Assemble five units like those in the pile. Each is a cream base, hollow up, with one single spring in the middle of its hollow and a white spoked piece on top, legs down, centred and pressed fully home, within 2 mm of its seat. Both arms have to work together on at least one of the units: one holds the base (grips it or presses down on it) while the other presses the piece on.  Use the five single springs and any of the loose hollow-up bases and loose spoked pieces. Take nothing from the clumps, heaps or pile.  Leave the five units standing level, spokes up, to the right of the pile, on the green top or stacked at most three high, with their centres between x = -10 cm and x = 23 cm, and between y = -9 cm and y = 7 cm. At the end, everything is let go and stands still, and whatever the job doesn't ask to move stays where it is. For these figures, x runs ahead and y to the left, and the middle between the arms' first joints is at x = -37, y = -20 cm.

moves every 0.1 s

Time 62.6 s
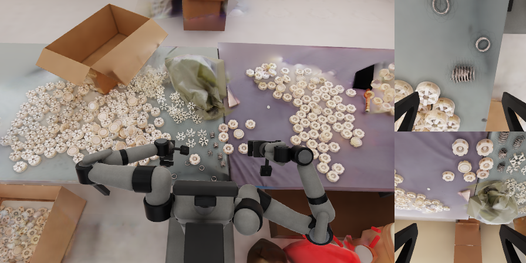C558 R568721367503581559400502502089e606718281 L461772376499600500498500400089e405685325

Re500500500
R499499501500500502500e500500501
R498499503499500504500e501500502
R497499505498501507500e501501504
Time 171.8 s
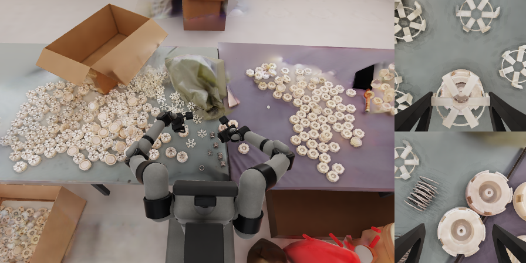C558 R538798430468582547583500555073e584708346 L478795439541591506514501401059e433723352

L500504501
L500505500
L500504499
hold
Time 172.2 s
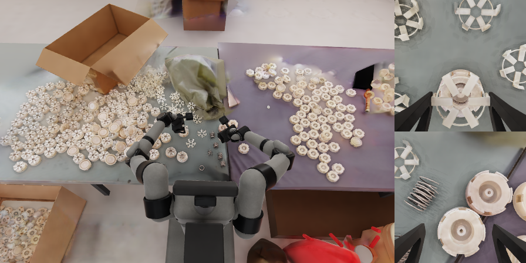C558 R538798430468582547583500555073e584708346 L478797438541591506513500401059e433723352

hold
hold
hold
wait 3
L499505500
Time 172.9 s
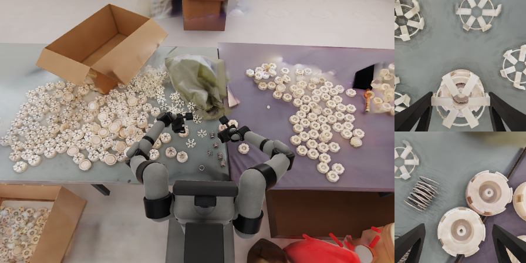C558 R538798430468582547583500555073e584708346 L478797439542591506513501401059e433724352

L497510499
L497513498499501500500
L498512498
L500506499
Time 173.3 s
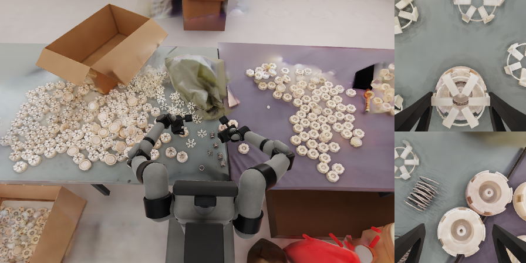C558 R538798430468582547583500555073e584708346 L477801438542591505513500401059e435725352

L501503500
L500503500
L500503500
L500504500
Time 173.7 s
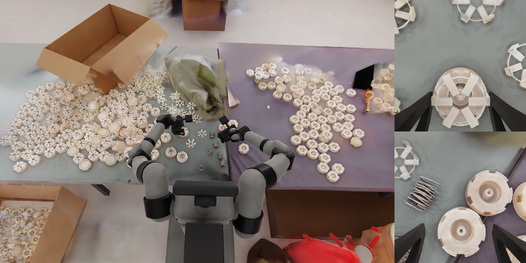C558 R538798430468582547583500555073e584708346 L477802438542591505512500401059e435725352

L500504500
L500506500
L499508498
L499510497
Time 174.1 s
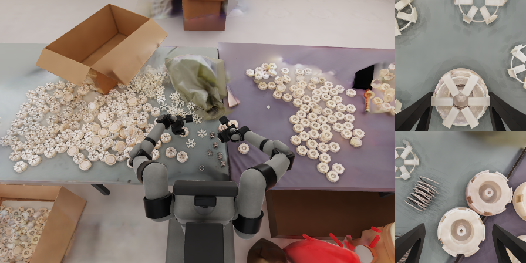C558 R538798430468582547583500555073e584708346 L477803439542590506512501401059e436726353

L498512495
L498511495
L498509495
L498507496
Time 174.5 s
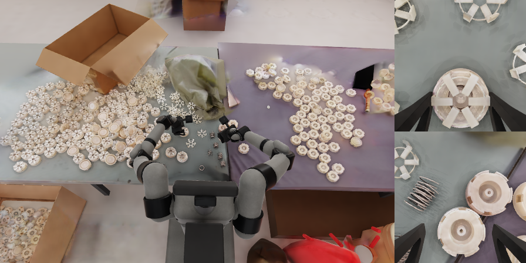C558 R538798430468582547583500555073e584708346 L477804439542590506512501401059e436726352

L498506496
L498501496
L498497496
L499493497
L499490500
L500492500
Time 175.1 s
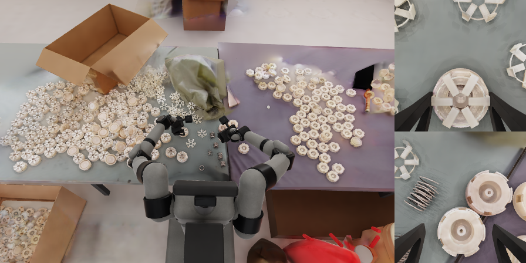C558 R538798430468582547583500555073e584708346 L477803438542591506513500401059e435726352

L501495500
L501496500
L501497499
L501497499
L500497500
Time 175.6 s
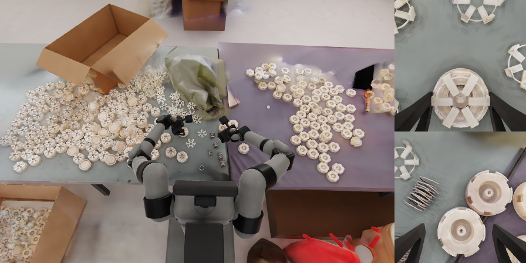C558 R538798430468582547583500555073e584708346 L477802438542591506513500401059e435726352

L500497501
L500498500
hold
hold
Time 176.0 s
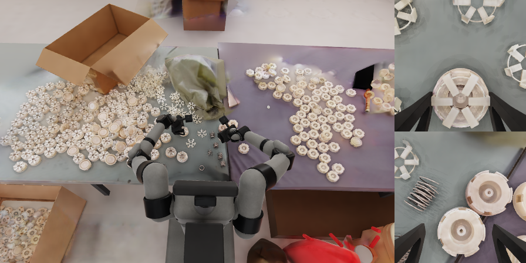C558 R538798430468582547583500555073e584708346 L477801438542591506513500401059e435725352

hold
hold
L502505501
L503509502
L503507502
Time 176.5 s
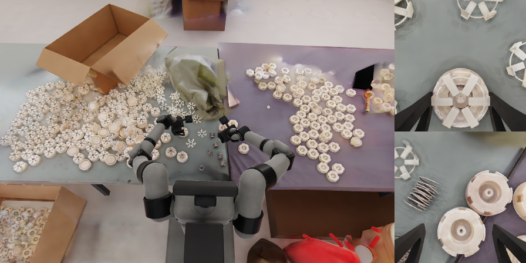C558 R538798430468582547583500555073e584708346 L477803438541591505513500401059e436726353

L504501503
L501499503501500499514
L500499503501500500510
L499499502501499500506
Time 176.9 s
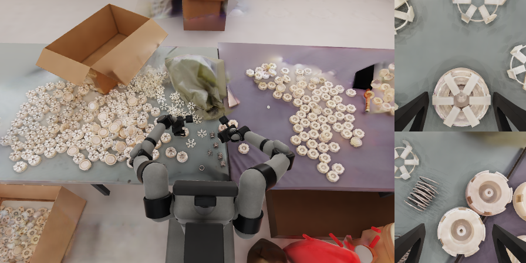C558 R538798430468582547583500555073e584708346 L477803438542591505512500401069e436726353

hold
L499492501
L499483500
L500469497500501501500
